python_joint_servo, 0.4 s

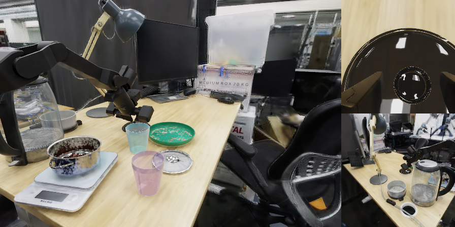R joints 4 153 127 -24 0 0, 651 43 34, 63 4 -78, 7 -100 0, 42. Camera 76 -378 316, 86 39 -33, 43 -90 3
arm.servo_j([0.066, 2.678, 2.208, -0.419, 0.000, -0.002])
arm.gripper.move(0.042)

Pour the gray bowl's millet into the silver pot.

arm.servo_j([0.073, 2.610, 2.144, -0.427, -0.010, -0.015])
arm.gripper.move(0.040)
